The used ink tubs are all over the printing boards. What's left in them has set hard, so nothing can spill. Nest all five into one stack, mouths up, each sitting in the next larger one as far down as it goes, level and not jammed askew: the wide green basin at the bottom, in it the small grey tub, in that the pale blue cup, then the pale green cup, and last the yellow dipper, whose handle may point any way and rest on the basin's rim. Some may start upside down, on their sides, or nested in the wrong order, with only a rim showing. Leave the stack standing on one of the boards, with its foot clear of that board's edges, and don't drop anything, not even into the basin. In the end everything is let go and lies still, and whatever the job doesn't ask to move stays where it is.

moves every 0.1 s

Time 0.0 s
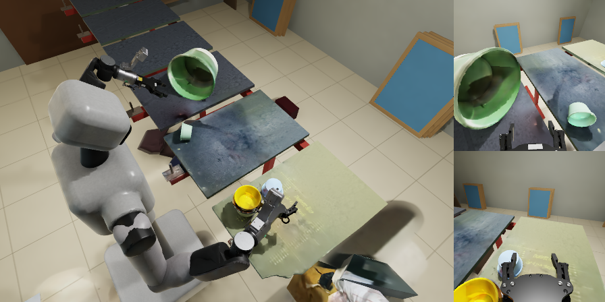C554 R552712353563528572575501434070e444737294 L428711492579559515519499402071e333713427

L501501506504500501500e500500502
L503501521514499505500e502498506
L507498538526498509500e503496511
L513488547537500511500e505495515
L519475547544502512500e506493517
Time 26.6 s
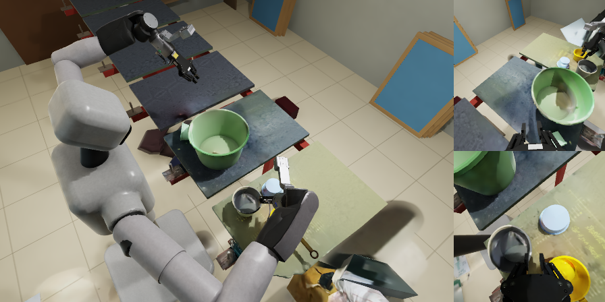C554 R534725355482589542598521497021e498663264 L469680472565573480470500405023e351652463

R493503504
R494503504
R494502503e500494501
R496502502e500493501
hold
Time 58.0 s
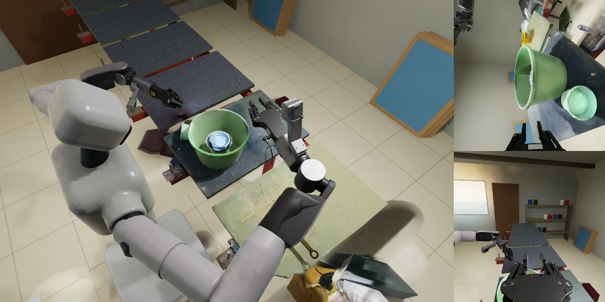C554 R520633390456493590590500544024e499652269 L451707461590533470466594500022e323678442

L487544491499502501500e498491500
L484541487498503502500e498491500
L484535485498504502500e499492501
L485528486498504502500e500494501
L487521488497503501500e500496501
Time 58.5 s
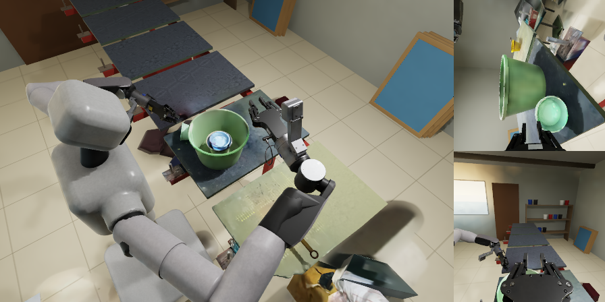C554 R520633390456493590590500544024e499652269 L444723455587533464465594501022e322674442

L492513492e500497500
L496507497e500499500
L499502499
hold
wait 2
L511504497500501501500e509497511
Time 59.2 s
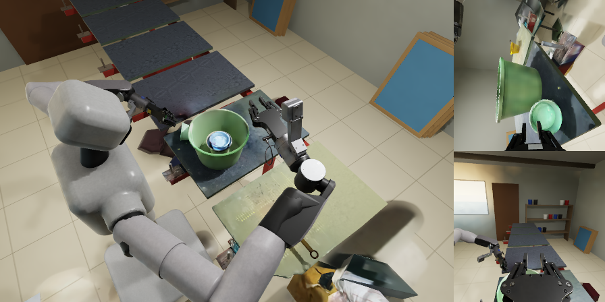C554 R520633390456493590590500544024e499652269 L443726453587533463464593500022e323673443

L531511492500503502500e526491530
L534513489500504502500e532489534
L517508493500503502500e518494518
L503503498
hold
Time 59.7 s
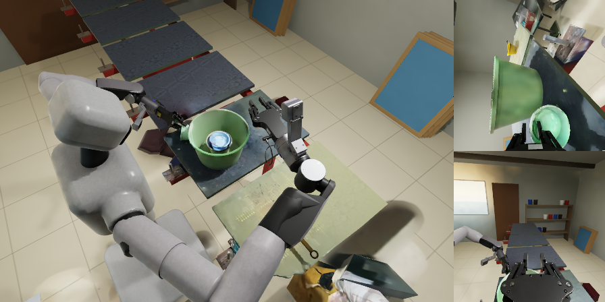C554 R520633390456493590590500544024e499652269 L452730450584535460462592501022e331670452

hold
hold
L500500500500500500478
L500500500500500500478
L500500500500500500490
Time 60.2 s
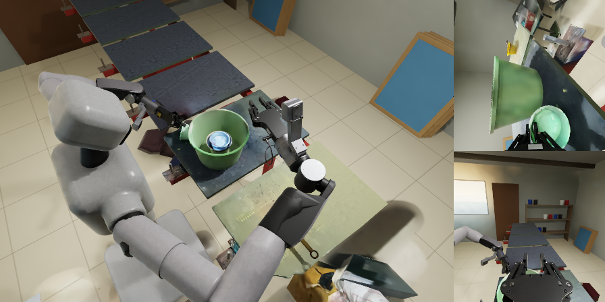C554 R520633390456493590590500544024e499652269 L452730450584535460462592501007e331670452

L500500500500500500495
L500500500500500500495
L500500500500500500495
L498493502
L495485503
L494472505496496504495
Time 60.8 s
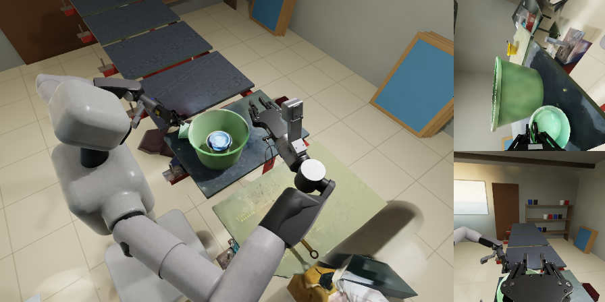C554 R520633390456493590590500544024e499652269 L450727451584537460459591499007e329671450

L493464507492492510495e481499481
L495459506492491512495e485495484
L497460506493491513495
L503459504492492512495
L508459503492492512495
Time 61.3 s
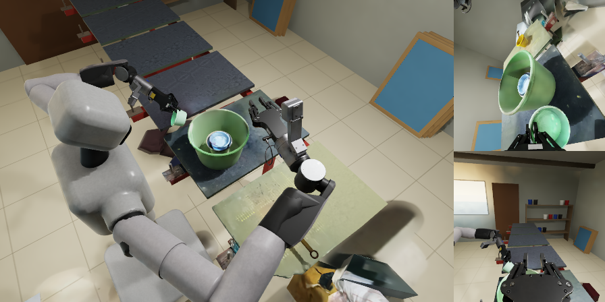C554 R520633390456493590590500544024e499652269 L449707455580551467441576474007e324670445

L515462500492492512495
L521462498493492512495
L527465495493492512495
L530466493492492512495
L531470492492492512495
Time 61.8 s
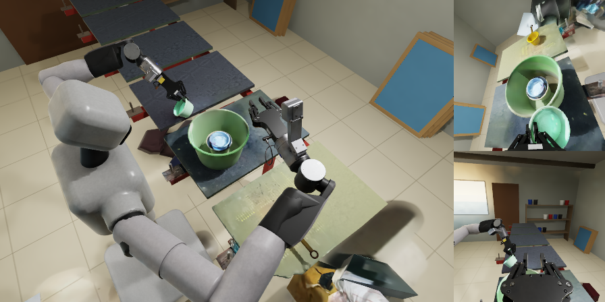C554 R520633390456493590590500544024e499652269 L460691454570564470431553451007e336666456

L533471492492492512495
L532474491492492512495
L531476491492492512495
L527478490491492512495
L526479490491491512495
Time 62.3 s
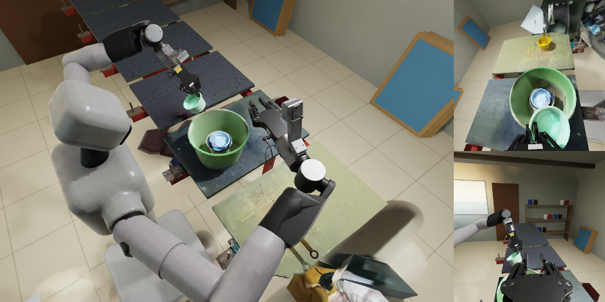C554 R520633390456493590590500544024e499652269 L475680449559575468431526432007e358657467

L523482491491491513495
L520483491491492513495
L518485492491491513495
L516486493491491513495e530471495
L509492496495495507495e515479495
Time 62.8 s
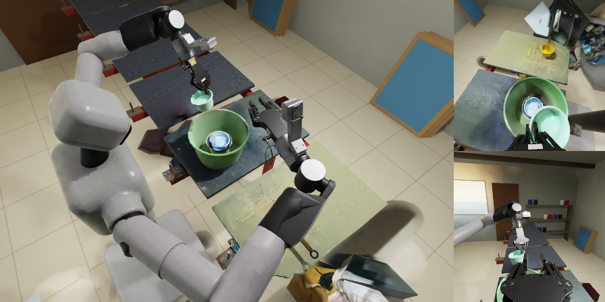C554 R520633390456493590590500544024e499652269 L483673444545581463439498421007e376646468

L503496502
L501499502
hold
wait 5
L506511498500500502495e507500500
L521541493500500508495e526500500
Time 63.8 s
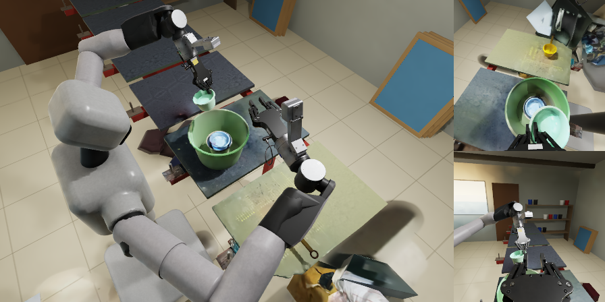C554 R520633390456493590590500544024e499652269 L486676445544582464441496420007e380645467

L532578485500500514495e547503498
L532600479500501518495e558509495
L523597478501501517495e554513492
L512567483501501511495e537511493
L503529492500501505495e515506497
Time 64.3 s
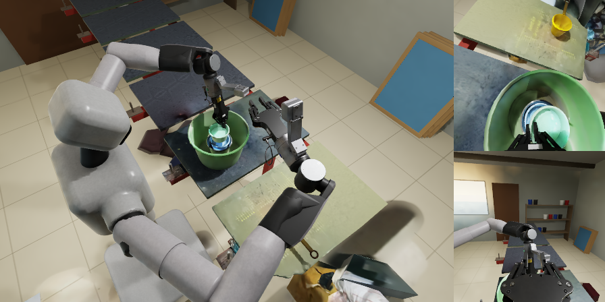C554 R520633390456493590590500544024e499652269 L498714436524590464443484420007e401648465

L501506499
hold
hold
hold
L500508499e501501500
L500520499e505500498
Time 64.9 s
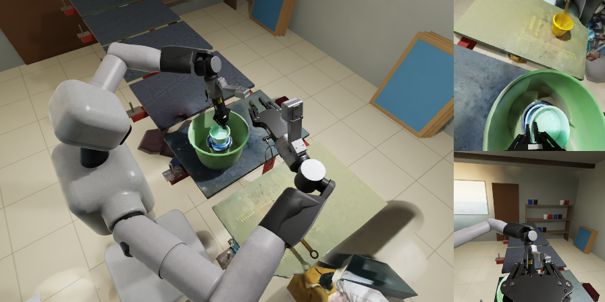C554 R520633390456493590590500544024e499652269 L499717436524590464443483420007e402648464

L499524500500500502495e506500498
L498514501e505500498
L501503500
L500501500
hold
hold
